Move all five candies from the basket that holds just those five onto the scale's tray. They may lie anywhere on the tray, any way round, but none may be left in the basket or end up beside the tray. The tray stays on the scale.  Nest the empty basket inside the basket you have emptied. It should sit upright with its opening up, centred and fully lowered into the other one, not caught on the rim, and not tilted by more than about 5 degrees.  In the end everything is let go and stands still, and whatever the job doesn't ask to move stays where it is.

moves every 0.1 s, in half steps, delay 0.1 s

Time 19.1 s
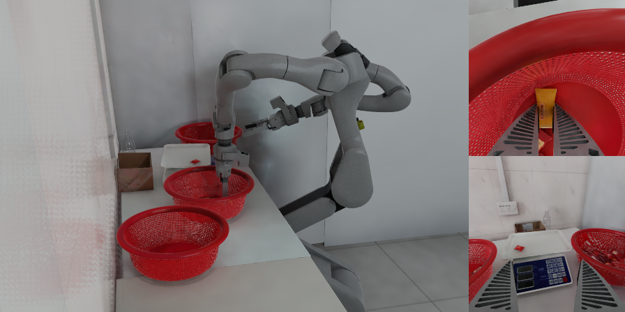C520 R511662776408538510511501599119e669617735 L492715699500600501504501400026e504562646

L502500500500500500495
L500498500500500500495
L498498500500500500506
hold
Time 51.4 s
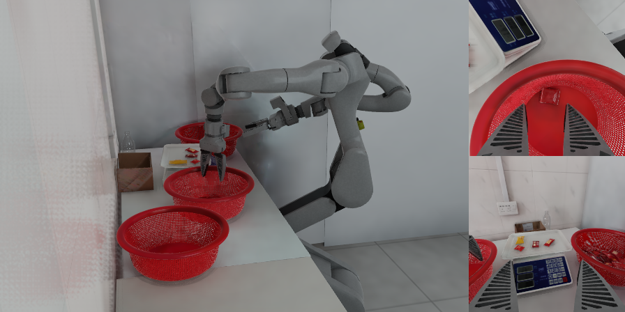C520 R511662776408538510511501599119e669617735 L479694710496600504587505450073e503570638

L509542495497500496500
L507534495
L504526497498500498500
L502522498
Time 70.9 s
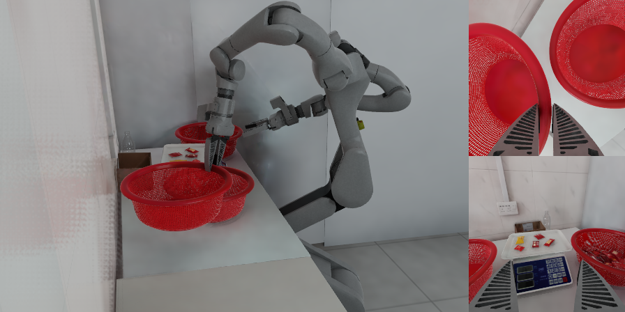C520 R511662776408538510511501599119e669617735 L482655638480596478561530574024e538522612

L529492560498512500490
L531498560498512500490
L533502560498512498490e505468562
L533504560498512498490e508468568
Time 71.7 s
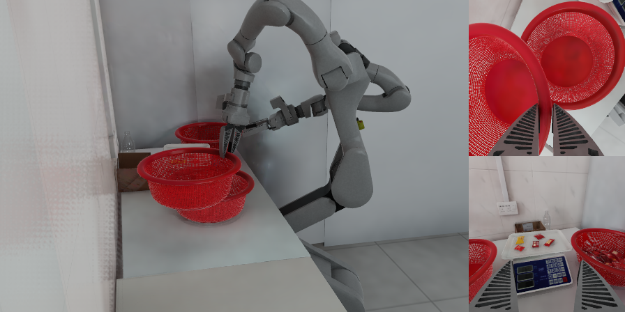C520 R511662776408538510511501599119e669617735 L494653667477596482572530562024e540512634

L531504558498512500490e514482569
L531502558498512500490
L531502560498512500490
L531504560498512498490
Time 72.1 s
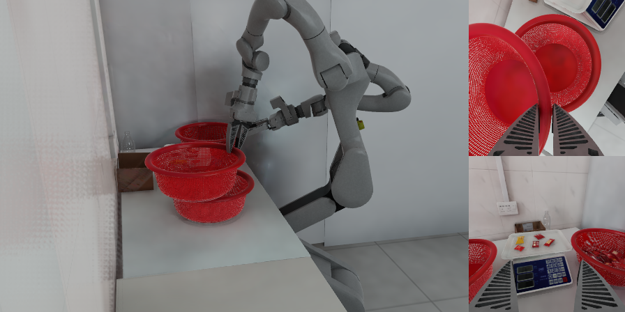C520 R511662776408538510511501599119e669617735 L501654680475595484578530556024e542510645

L527504561498510500490
L527504563498510500490e519496560
L526504557500510500490e520496558
L518502542500508500490
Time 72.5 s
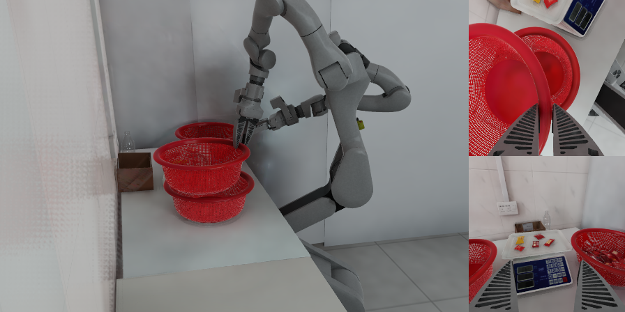C520 R511662776408538510511501599119e669617735 L507654693474596485582530549024e543509655

L515500534498506500490
L515500532498506500490
L514502524
L511502519500504500490
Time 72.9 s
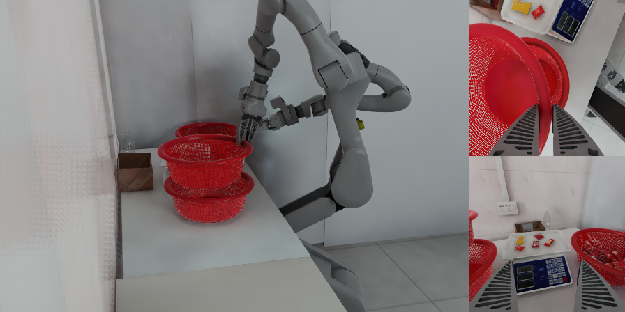C520 R511662776408538510511501599119e669617735 L509654699473595486583530546024e546509661

L509502517
L506502513500502500490e522496523
L506500511e524496525
L499498506498502502490
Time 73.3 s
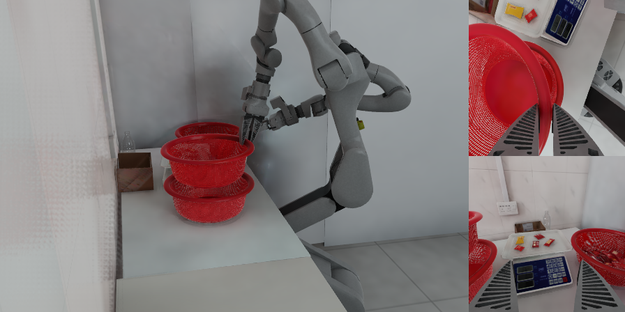C520 R511662776408538510511501599119e669617735 L511654703474596487585529544024e547509664

L501500508
L503500510
L505500509
L503500506500502500490e518496514
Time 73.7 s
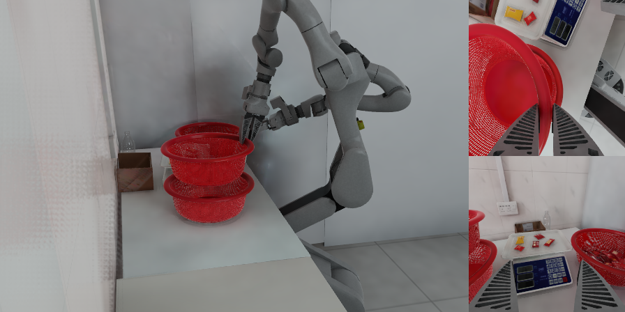C520 R511662776408538510511501599119e669617735 L512654705473595487585530543024e549509667

Le516496510
L493498497
L495500497
L495500497
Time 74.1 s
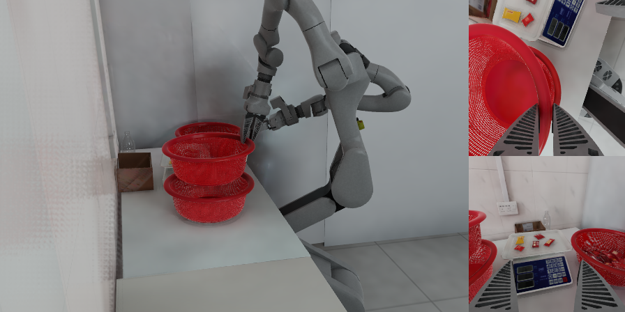C520 R511662776408538510511501599119e669617735 L512654706473595487585530543024e551509668

L495500497
L497500496
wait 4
L500530500
L500560502
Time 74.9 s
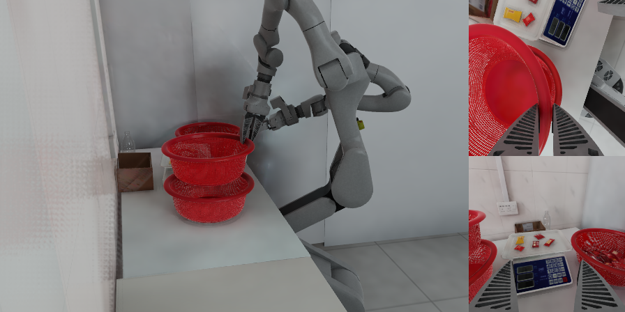C520 R511662776408538510511501599119e669617735 L512655705472595487585530543024e551509669

L506574499502500500490
L506576497
L506570497
L506558499e445540510
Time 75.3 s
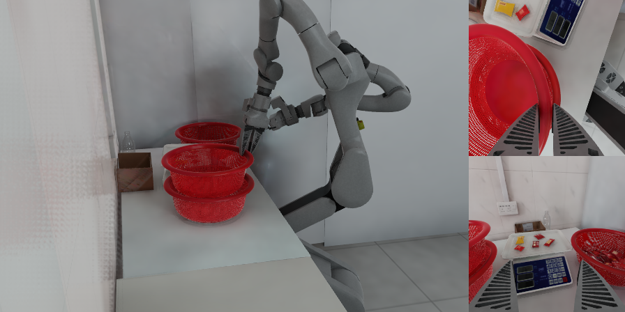C520 R511662776408538510511501599119e669617735 L511668706472595489585530544024e545515674

L504548499e441540498
L510542503
L508534501
L504526497e467526499
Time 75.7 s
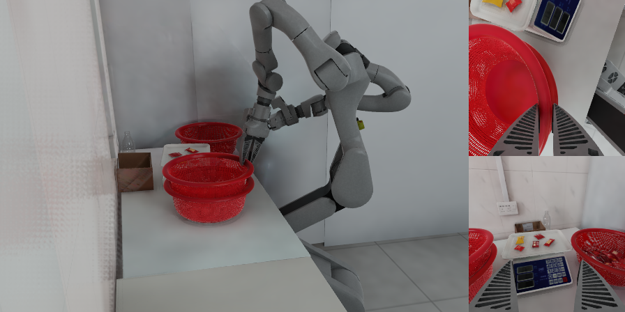C520 R511662776408538510511501599119e669617735 L512678706472595489585530543024e536522676

L502522500e467524495
L508520503
L505514503
L500510502
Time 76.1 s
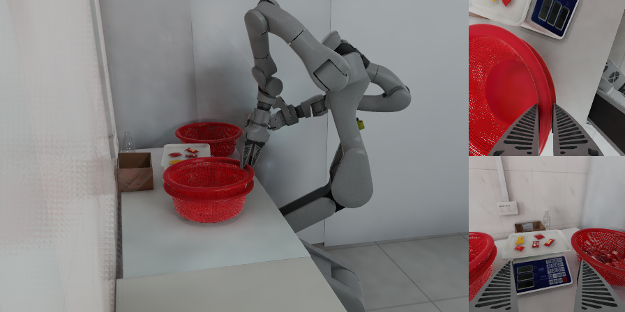C520 R511662776408538510511501599119e669617735 L512682705472595488585530543024e532525676

L500510500
L498512500e484514498
L498512500e483516496
L501508504
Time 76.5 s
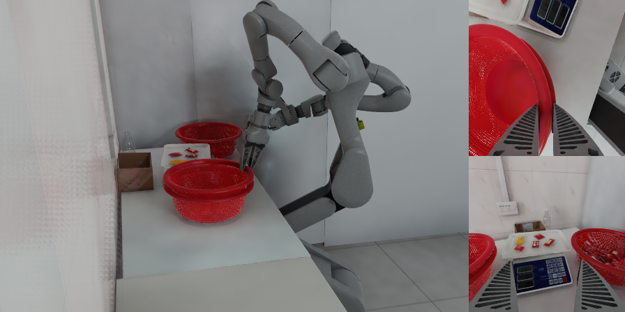C520 R511662776408538510511501599119e669617735 L512684705472595488585530543024e531527676

L501502504
hold
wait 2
L500498502500500500526
L500496502500500500526
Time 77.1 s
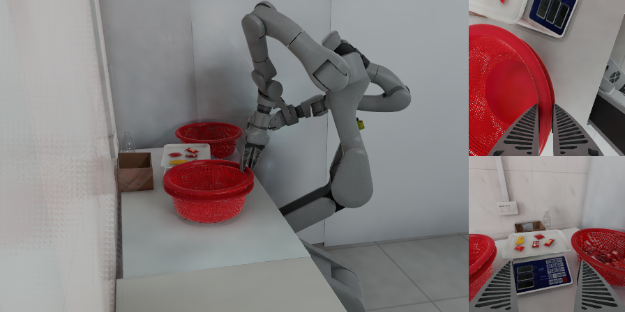C520 R511662776408538510511501599119e669617735 L512684705472595488585530543025e530527676

L507478503500500500523
L513462504
L518440499
L522426497
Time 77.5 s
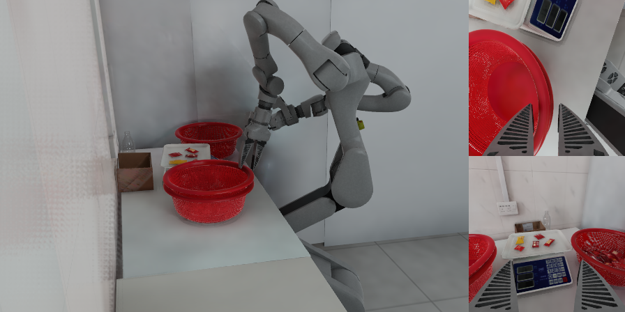C520 R511662776408538510511501599119e669617735 L514679707472595489585530543048e532524674

L526410486
L529400478
L516436484
L505476493
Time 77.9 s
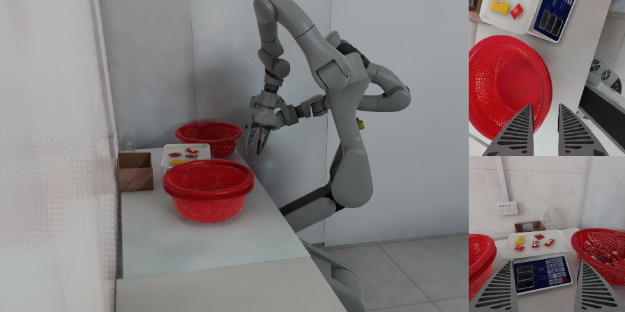C520 R511662776408538510511501599119e669617735 L518663705472595489585530543048e540514666

L508498497
L510500497
L503500495
L504500497
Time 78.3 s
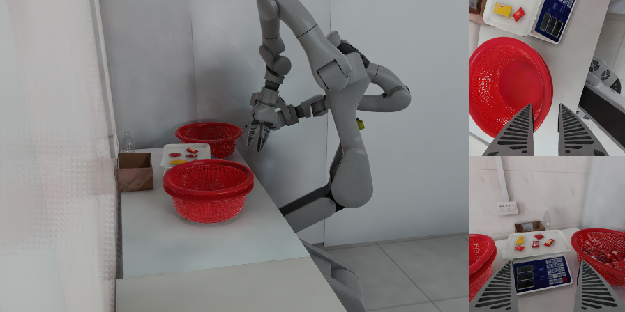C520 R511662776408538510511501599119e669617735 L519661705472595490586529542048e543512664

hold
hold
hold
hold
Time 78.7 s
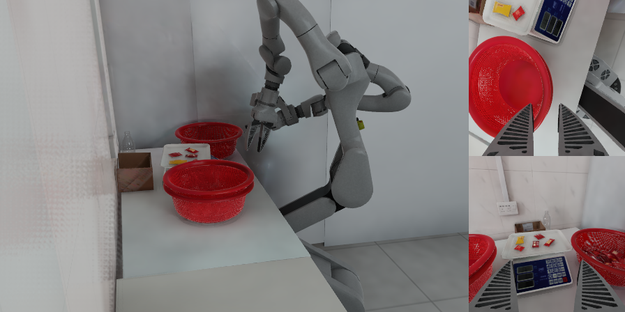C520 R511662776408538510511501599119e669617735 L519661704472596490586529542048e543512664

hold
hold
hold
hold
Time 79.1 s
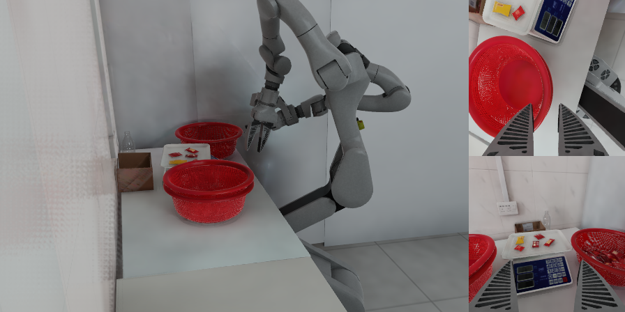C520 R511662776408538510511501599119e669617735 L519661704472596490586529542048e543512664

hold
hold
hold
hold
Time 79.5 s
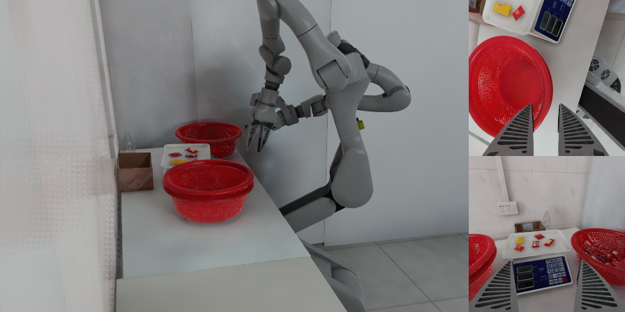C520 R511662776408538510511501599119e669617735 L519661704472596490586529542048e543512664

done
